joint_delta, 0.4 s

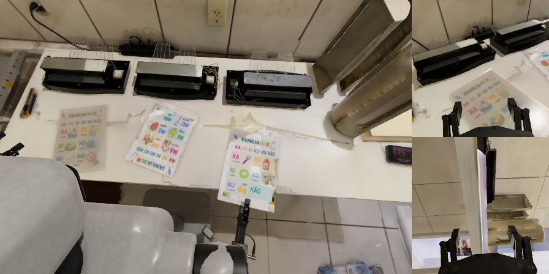R joints -72 11 6 -101 -69 1 -61, 139 -347 3, 99 -15 1, -1 0 100, 72. L joints 63 23 -70 -121 -50 14 -59, 254 436 192, 88 -37 -28, -39 -92 -2, 72. Camera 94 -201 762, 36 3 -93, 8 -100 0

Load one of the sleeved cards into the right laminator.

R498502501497502502505460
